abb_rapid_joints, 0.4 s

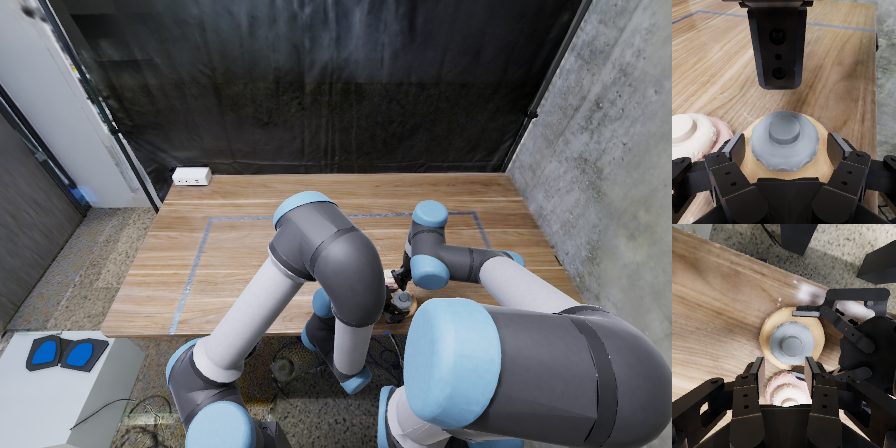R joints -190 -95 133 -128 -90 -211, 389 -186 113, 0 0 -100, -34 94 0, 37. L joints -236 -43 135 -238 -101 8, 379 -167 29, 29 -79 -54, -94 -34 -1, 72. Camera -121 44 930, 68 -2 -74, -3 -100 0
T_ROB_R: MoveAbsJ [-190.4,-94.9,133.1,-128.2,-90.0,-210.5], vmax, fine, tool0;
T_ROB_R: g_MoveTo 36.7;
T_ROB_L: MoveAbsJ [-236.3,-43.2,134.7,-238.0,-101.3,7.6], vmax, fine, tool0;
T_ROB_L: g_MoveTo 71.6;

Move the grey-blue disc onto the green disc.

T_ROB_R: MoveAbsJ [-190.7,-94.3,133.9,-129.5,-90.1,-210.7], vmax, fine, tool0;
T_ROB_R: g_MoveTo 36.8;
T_ROB_L: MoveAbsJ [-236.2,-43.0,134.9,-237.9,-101.2,7.5], vmax, fine, tool0;
